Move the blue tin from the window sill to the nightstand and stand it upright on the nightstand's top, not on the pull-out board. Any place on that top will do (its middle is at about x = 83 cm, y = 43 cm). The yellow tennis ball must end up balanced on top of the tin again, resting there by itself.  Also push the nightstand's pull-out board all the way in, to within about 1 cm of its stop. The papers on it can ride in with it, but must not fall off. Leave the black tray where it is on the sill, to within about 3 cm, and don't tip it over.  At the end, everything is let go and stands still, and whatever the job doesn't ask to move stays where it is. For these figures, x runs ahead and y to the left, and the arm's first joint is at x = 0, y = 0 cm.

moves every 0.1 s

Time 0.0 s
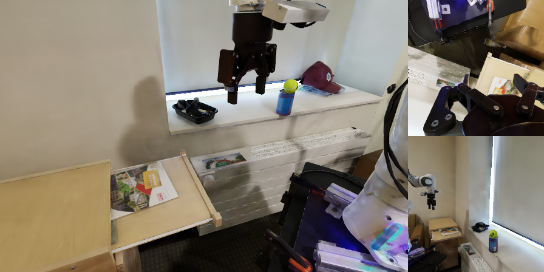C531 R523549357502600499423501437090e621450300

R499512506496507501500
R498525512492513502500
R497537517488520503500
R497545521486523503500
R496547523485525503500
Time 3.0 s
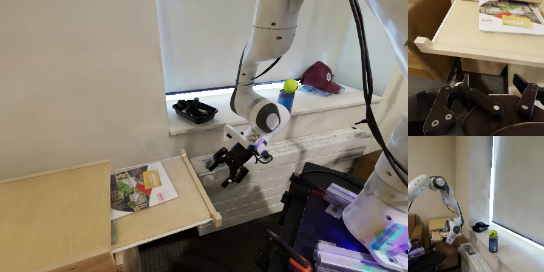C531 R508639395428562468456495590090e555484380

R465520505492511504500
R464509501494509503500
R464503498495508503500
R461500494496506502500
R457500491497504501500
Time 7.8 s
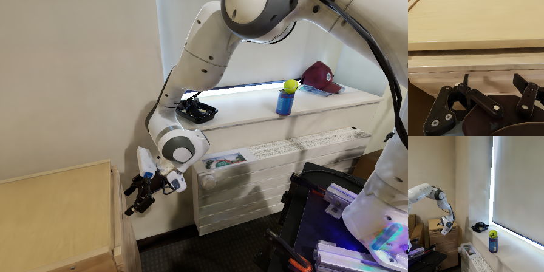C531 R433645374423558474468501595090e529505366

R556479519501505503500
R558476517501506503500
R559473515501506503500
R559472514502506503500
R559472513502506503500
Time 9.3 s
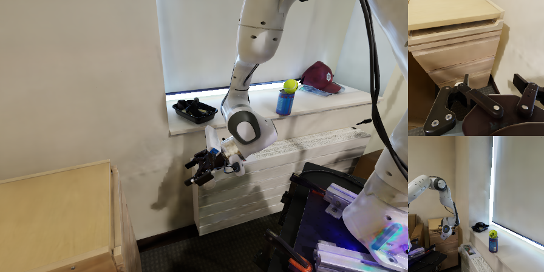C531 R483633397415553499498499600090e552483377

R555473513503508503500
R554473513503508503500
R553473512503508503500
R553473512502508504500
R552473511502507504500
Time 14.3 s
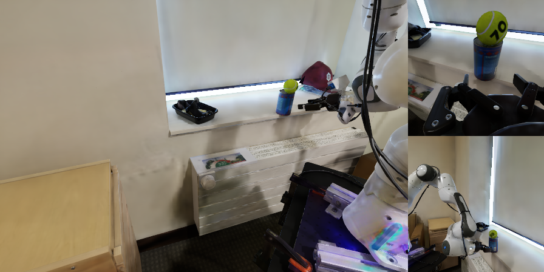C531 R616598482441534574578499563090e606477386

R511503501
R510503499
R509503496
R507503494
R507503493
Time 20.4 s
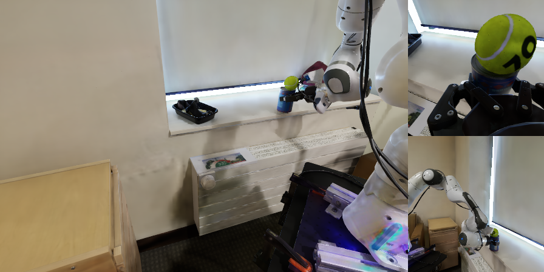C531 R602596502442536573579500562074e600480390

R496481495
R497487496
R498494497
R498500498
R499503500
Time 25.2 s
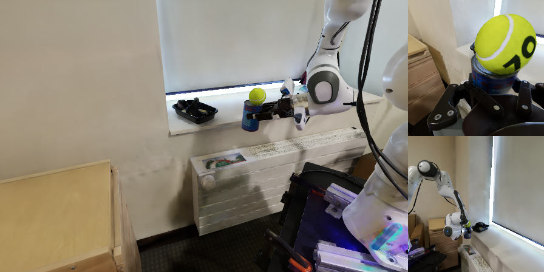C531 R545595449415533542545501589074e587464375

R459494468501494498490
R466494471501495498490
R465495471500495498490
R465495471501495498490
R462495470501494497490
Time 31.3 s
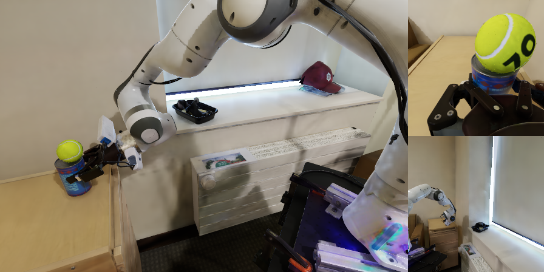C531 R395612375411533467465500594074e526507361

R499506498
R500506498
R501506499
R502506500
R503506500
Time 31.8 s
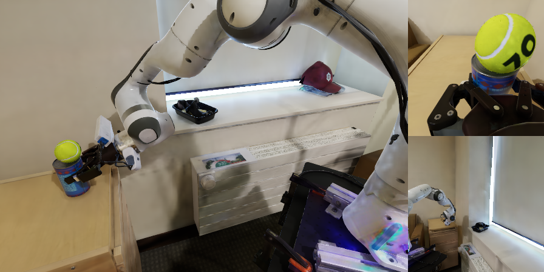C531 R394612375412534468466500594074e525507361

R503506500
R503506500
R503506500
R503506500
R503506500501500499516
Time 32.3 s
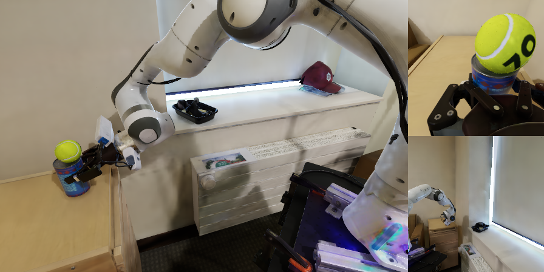C531 R394613375412533467466500594074e526508362

R503506500501500499516
R503506500501500499516
R501502499500500500510
R498495500
R496490501
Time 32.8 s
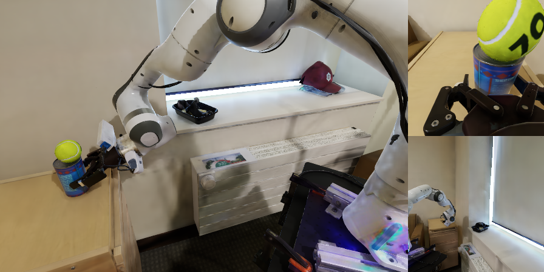C531 R396616375412535468466501594090e525509362

R496490501
R498492500
R500495499
R501496498
R502497498
R502497498
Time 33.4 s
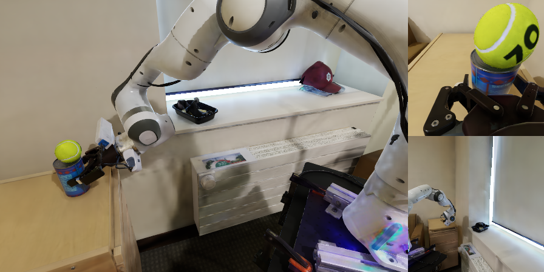C531 R394615375412534468466500594090e526508362

R514490501
R526484504
R542473510
R554462517
R561452520
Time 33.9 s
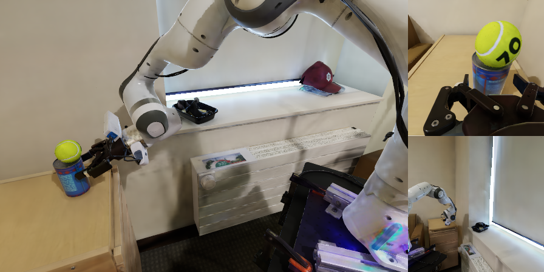C531 R402608378412534468466500594090e529500364

R565447519
R551459510
R536475500
R522489493
R513499490
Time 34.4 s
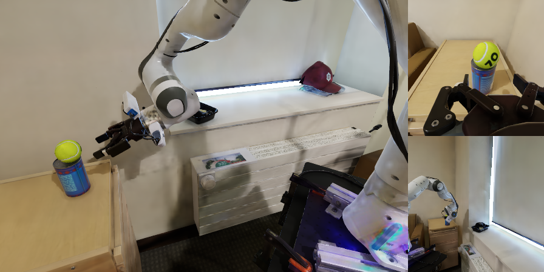C531 R415596383411534469467500594090e538485365

R508502493
R506502495
R504500498
R502498500
R501497501
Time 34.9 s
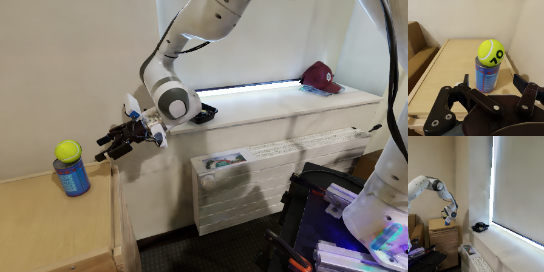C531 R416597381412534468466500594090e538484365

R501498502
R501499502
hold
hold
hold
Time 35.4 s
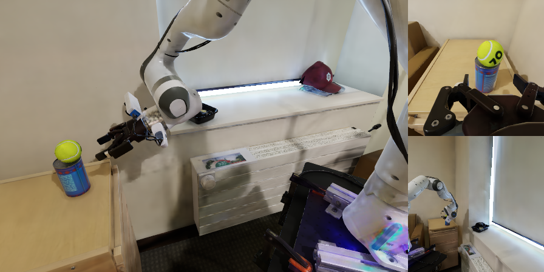C531 R417596382412534468466500594090e539484365

hold
hold
hold
hold
hold
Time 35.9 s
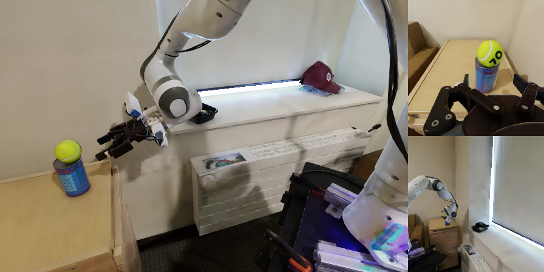C531 R417596382412534468466500594090e539484365

hold
hold
hold
hold
hold
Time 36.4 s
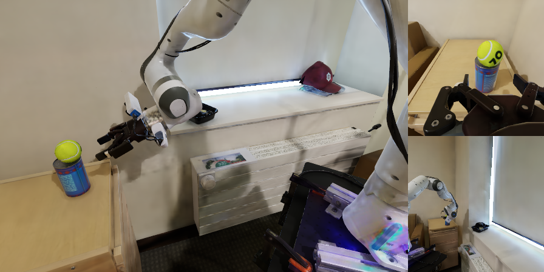C531 R417596382412534468466500594090e539484365

hold
hold
hold
hold
hold
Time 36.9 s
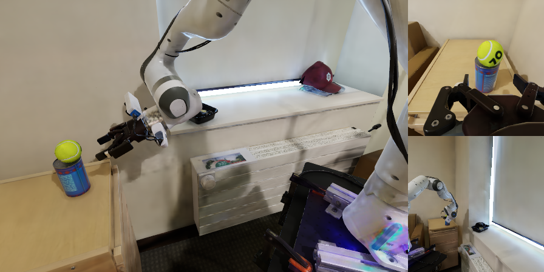C531 R417596382412534468466500594090e539484365

done
